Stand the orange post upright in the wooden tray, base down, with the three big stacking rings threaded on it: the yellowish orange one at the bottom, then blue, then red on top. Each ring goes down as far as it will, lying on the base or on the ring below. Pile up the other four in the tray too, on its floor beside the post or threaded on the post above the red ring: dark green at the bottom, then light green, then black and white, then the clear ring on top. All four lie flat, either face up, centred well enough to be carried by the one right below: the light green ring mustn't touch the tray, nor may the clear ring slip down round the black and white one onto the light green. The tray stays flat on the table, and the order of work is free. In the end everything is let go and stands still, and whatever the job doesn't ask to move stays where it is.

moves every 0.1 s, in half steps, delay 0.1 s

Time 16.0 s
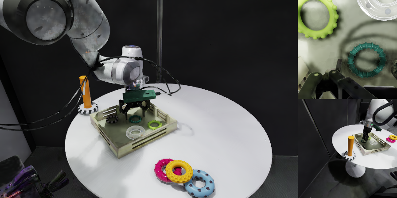C529 R484635444500600501403501476080e438504355

R506418487
R517420476500504500460
R522432465499512502460
R536454449499520502460
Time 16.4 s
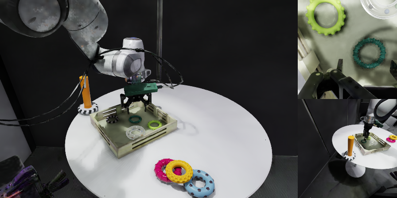C529 R487626444501600502403502478073e436501353

R544474439499526504467
R545484437499528502476
R533490446499524502484
R524492455497522501493
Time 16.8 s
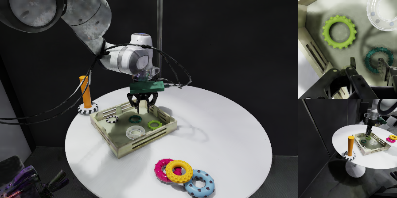C529 R495623438500600502401501488038e438498350

R517492463497520501500
R514492467498518499500
R513490468498516499500
R509490474498514499500
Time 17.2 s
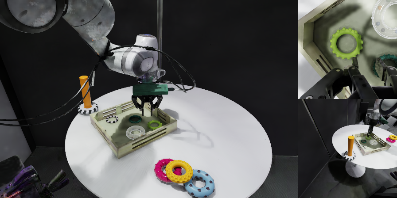C529 R499623434500600502400500496034e439498349

R504496476498510499500
R500502481498508499500
R500506483
R499512485
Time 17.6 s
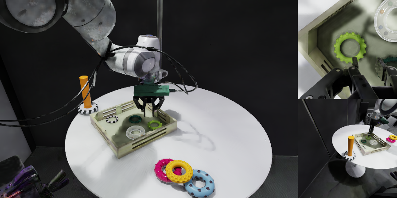C529 R500623433500600502400500499034e439498348

R496512486
R496510488
R497506490
R497504490
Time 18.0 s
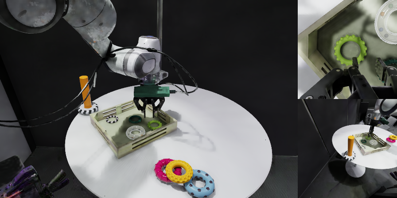C529 R501624432500600501400500499034e439499348

R496504492
R498504493
R499502496
R501498496
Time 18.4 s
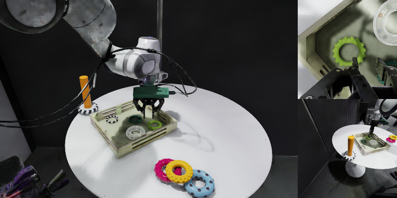C529 R500625431499600501400499501034e439499348

R503496499
R503496499
R501496498
R499496497
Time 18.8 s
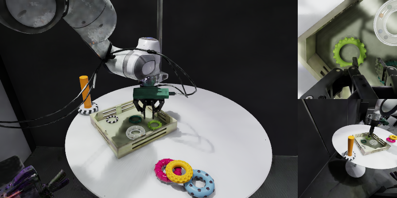C529 R500625431500600501400500502034e440499348

R499496497
R499496497
hold
hold
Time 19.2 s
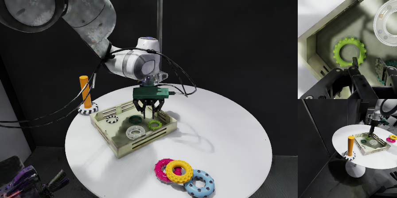C529 R500625431500600501400500501034e439498348

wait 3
R501516503
R501534503
R502548505
R504560506
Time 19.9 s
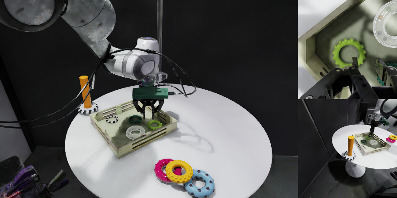C529 R500626430500600501400500501034e439498348

R506560506
R508554507
R512544508
R513534511
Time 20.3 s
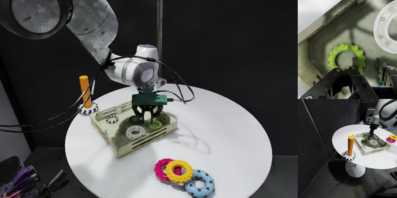C529 R499632430500600501400500501034e441501349

R515526512
R514520513
R514516513
R514514513
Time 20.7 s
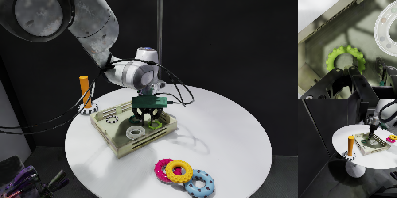C529 R498634430500600501400499501034e441502349

R514514513
R515514512
R513514511500500500465
R509514510498500499465
R506508506498500499468
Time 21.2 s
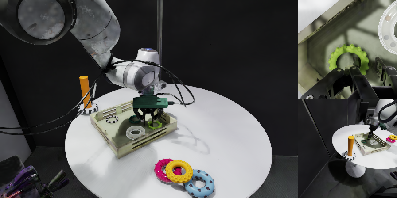C529 R500635430500600502400500502027e442504350

R501504503498500499477
R496482499499500502485
R496462494499500502486
R484442499499496502486
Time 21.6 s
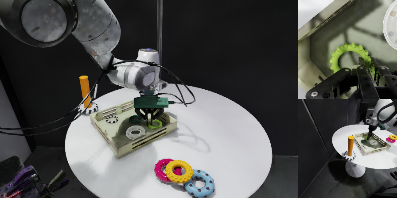C529 R501635432501600502400501501013e442505351

R470426502499492504490
R439430513497484503490
R415442520497476503490
R403456518497470503490
